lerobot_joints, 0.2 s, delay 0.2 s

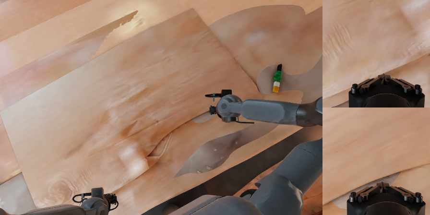R joints 37 14 -112 106 138 -9 42, 374 -423 14, 22 -11 -97, -44 -90 0, 0. L joints 140 50 -46 -126 -121 -6 -38, 248 210 14, 20 -7 -98, -36 -93 0, 0. Camera 167 -12 1210, 28 -14 -95, -45 -89 0
{"right_j1.pos": 37.4, "right_j2.pos": 13.7, "right_j3.pos": -111.8, "right_j4.pos": 106.3, "right_j5.pos": 137.7, "right_j6.pos": -9.1, "right_j7.pos": 42.0, "right_grip.pos": 0, "left_j1.pos": 139.9, "left_j2.pos": 50.4, "left_j3.pos": -46.2, "left_j4.pos": -126.2, "left_j5.pos": -120.8, "left_j6.pos": -5.6, "left_j7.pos": -37.6, "left_grip.pos": 0}

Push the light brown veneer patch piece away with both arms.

{"right_j1.pos": 36.3, "right_j2.pos": 19.3, "right_j3.pos": -110.2, "right_j4.pos": 101.0, "right_j5.pos": 141.4, "right_j6.pos": -10.1, "right_j7.pos": 40.7, "right_grip.pos": 0, "left_j1.pos": 138.0, "left_j2.pos": 51.0, "left_j3.pos": -47.8, "left_j4.pos": -121.9, "left_j5.pos": -123.3, "left_j6.pos": -1.5, "left_j7.pos": -34.1, "left_grip.pos": 0}
